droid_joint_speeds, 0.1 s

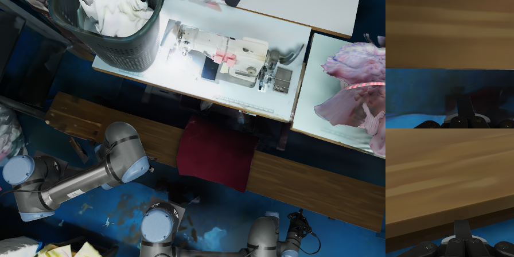R joints -162 -189 -61 15 136 -46, 277 -982 403, 80 -17 -57, -21 -98 -1, 0. L joints -136 -172 -124 41 96 -53, 205 -82 412, 25 -11 -96, 9 -99 14, 0. Camera 170 -370 2155, 19 7 -98, 36 -93 0

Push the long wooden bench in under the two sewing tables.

[0.01, 0.01, -0.01, 0.00, -0.01, 0.01, 1.00, 0.00, 0.00, 0.00, 0.00, 0.00, 0.00, 1.00]
